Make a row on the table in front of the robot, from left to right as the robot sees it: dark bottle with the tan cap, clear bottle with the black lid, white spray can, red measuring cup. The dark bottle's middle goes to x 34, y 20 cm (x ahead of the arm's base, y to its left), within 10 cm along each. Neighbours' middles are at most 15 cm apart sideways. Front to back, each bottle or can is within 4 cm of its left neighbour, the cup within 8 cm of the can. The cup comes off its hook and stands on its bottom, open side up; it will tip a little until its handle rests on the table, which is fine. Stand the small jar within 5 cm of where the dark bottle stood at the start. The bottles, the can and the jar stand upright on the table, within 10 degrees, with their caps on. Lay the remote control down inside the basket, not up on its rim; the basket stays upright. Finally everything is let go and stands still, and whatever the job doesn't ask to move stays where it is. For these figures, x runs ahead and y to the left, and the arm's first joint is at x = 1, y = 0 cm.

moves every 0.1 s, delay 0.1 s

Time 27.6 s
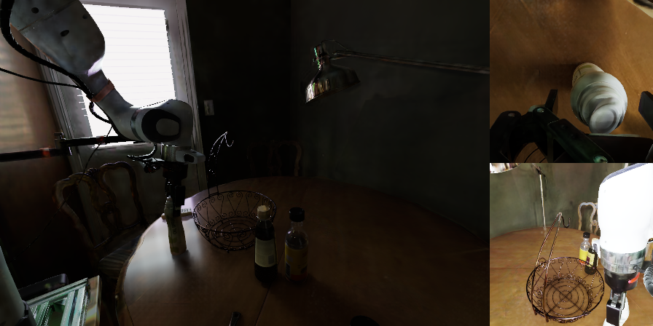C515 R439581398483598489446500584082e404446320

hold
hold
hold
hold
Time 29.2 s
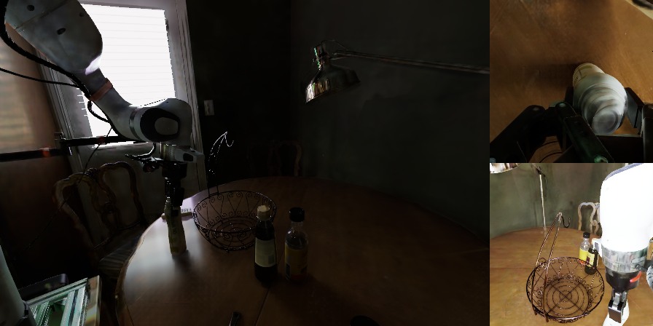C515 R439581398483598489446500584052e404446319

hold
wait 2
R503489496
R506478491500499500490
R517475474500491500490
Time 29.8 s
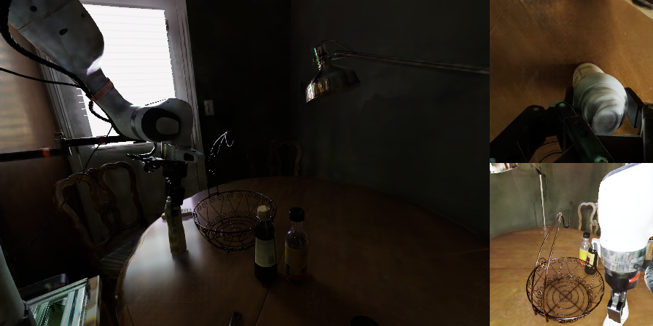C515 R439581398482598488446500584052e404446319

R528473457501484500490
R535477444501476500490
R537482437502471499490
R533488435502467499490
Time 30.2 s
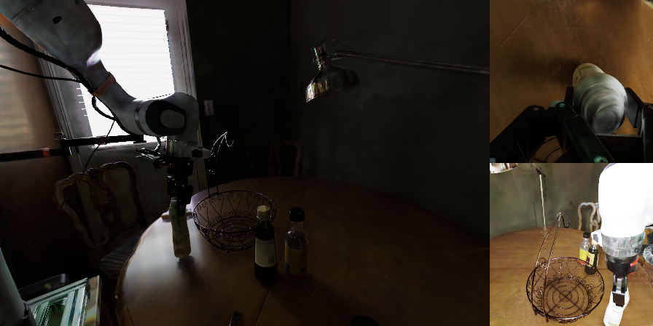C515 R449577387484597483431501572052e403446314

R530491436502465500490
R527491438502463500490
R527491439503463500490
R527489440503463499490
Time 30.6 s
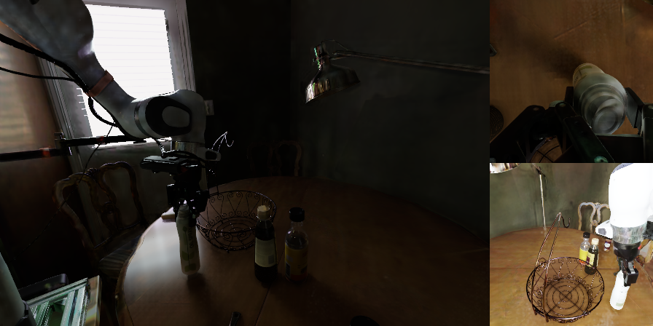C515 R458577371489597478412501548052e401445308

R528488440504464499490
R528489443505467499490
R527490445506469499490
R522496453506476498490
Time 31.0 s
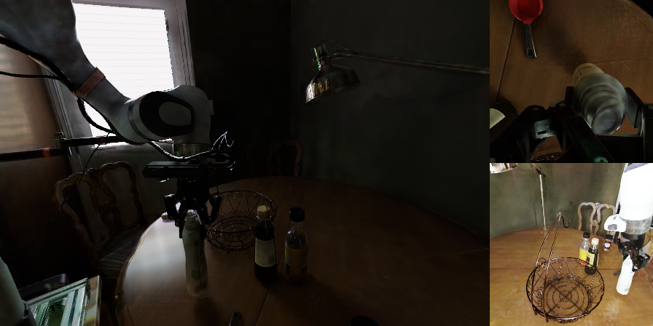C515 R468575354495597475401499516052e398445301

R517502461505481498490
R509507476505488498490
R503509488504492498490
R500509496504495498490
